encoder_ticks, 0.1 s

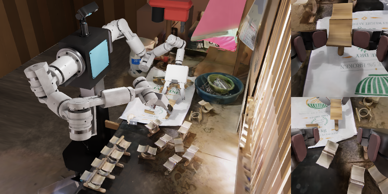R joints -165 -60 -19 89 -53 45 -40, 489 -3 194, 9 63 -77, 99 -14 0, 101. L joints -114 -71 103 -109 -68 100 51, 499 200 98, 6 -70 -71, -100 0 -8, 24. Camera 826 -1243 1161, -28 78 -56, 94 34 0
168,1361,1827,3061,1442,2557,1592,101,747,1239,3219,807,1275,3187,2625,24

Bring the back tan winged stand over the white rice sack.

164,1297,1744,3022,1557,2483,1475,101,755,1228,3213,804,1290,3193,2631,13
